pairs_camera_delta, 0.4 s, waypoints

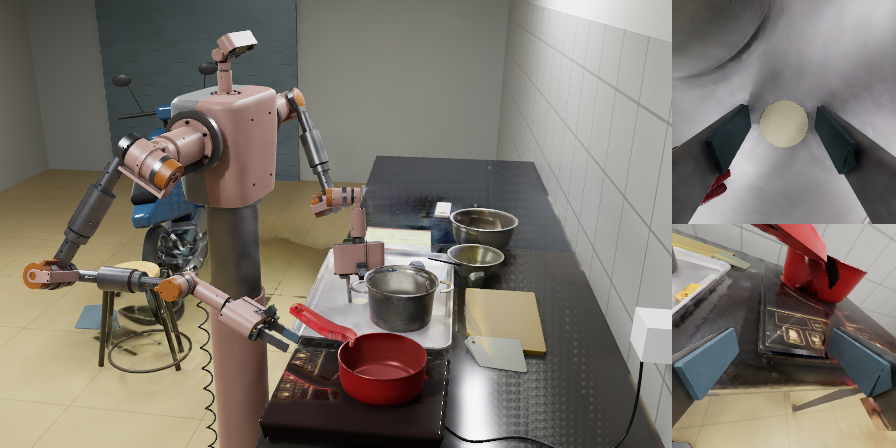R -110 274 1559, 86 46 -20, -25 5 -97, 78. L 71 211 1918, 4 99 11, -98 6 -17, 56. Camera 874, 0 -94 -34

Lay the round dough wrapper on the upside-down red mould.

R: grip=-1 | L: position x=+0 y=+4 z=+1 rotation rx=+0.0 ry=+0.0 rz=+0.2 grip=+1
